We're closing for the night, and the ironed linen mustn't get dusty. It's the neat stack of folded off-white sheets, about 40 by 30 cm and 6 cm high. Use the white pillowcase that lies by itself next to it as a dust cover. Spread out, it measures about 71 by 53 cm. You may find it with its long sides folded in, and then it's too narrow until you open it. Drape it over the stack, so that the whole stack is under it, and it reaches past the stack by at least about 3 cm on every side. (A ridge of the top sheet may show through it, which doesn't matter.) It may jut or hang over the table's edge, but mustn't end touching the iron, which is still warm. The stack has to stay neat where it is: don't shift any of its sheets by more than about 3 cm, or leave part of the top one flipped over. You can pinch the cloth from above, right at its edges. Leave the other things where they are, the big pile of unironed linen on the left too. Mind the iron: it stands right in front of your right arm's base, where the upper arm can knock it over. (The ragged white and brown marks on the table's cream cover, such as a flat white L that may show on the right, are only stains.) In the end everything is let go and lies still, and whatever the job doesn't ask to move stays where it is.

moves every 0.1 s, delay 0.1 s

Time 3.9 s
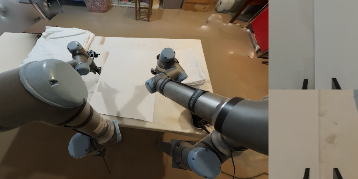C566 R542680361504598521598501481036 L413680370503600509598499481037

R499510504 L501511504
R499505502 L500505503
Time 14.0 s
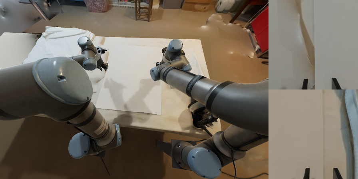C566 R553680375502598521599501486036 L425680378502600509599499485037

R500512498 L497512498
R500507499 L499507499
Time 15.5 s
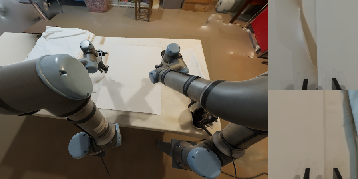C566 R553685374503598520599500486036 L424685378501600508599500485037

R502520501500501500500 L503520503
R501519501 L502519502
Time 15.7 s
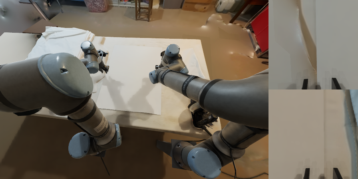C566 R553687374503598520599500486036 L425687378501600509599500485037

R501517501 L502518501
R501514500 L501515500
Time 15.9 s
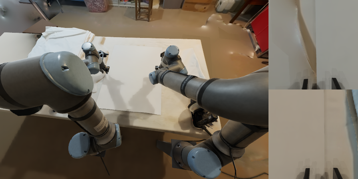C566 R553690375503598520599500485036 L425690379501600509599500485037

R501511500 L501512500
R501508500 L500509500
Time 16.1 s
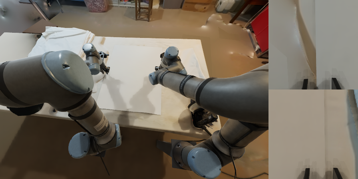C566 R553691375503598520599500485036 L425691379501600509599500485037

R501506500 L500507500
R501504500 L500505500
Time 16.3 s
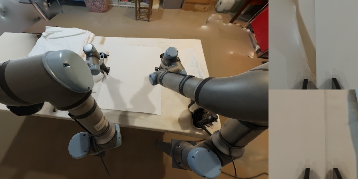C566 R553692375503598520599500485036 L425692379501600509599500485037

R501503499 L500503500
R501503499 L500502500
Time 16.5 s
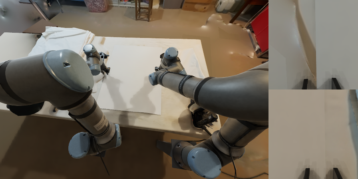C566 R553693375503598521599500485036 L425693379501600509599500485037

R501502499 L500502500
R501502499
R501502499
R501502499
R501502499
R501502499500500500464 L500501499500499500464
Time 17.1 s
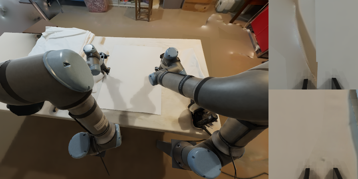C566 R553693375503598521599500485036 L425693379501600509599500485037

R501502499500500500464 L500501499500499500464
R501502499500500500464 L500501499500499500464
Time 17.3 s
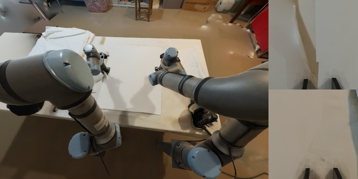C566 R553693375503598521599500485036 L425693379501600509599500485037

R501502499 L500502499
R503502498499500499478 L500500499500500500471
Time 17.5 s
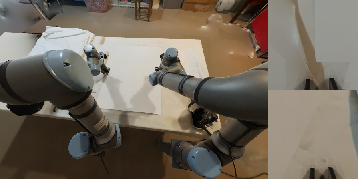C566 R553693375503598521599501485016 L425693379502600509599500485022

R502500497499500500492 L501500499500500500488
R503493496499500501492 L502494498499500499492
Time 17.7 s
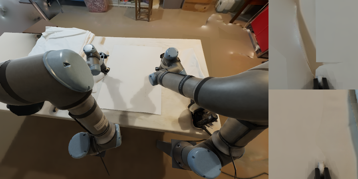C566 R553693375503598521599500485009 L425693379501600509599500486009

R503487496499500502492 L502487498499500498492
R498468497500500505492 L506468497499500494492
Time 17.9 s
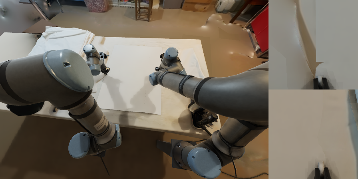C566 R553692375503598521599500485009 L425693379502600509599500486009

R493450499501500509492 L509449498499500491492
R488445501502500510492 L513445499499500490492
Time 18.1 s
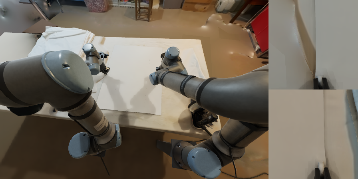C566 R553690374501598520599502485009 L426690378503600508599498486009

R484446502502500510492 L516446499499500489492
R487460502502500508492 L513461499499500492492
